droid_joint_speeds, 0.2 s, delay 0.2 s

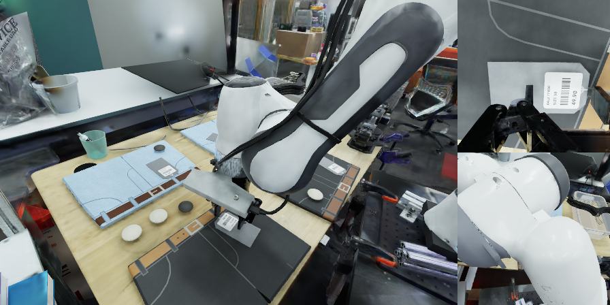R joints 56 34 -23 -123 29 153 97, 481 282 33, 0 0 -100, 100 3 0, 64. Camera 308 608 481, 42 -71 -56, -83 -55 7

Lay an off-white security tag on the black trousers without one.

[0.02, -0.03, -0.02, 0.00, -0.02, -0.03, 0.01, 0.28]
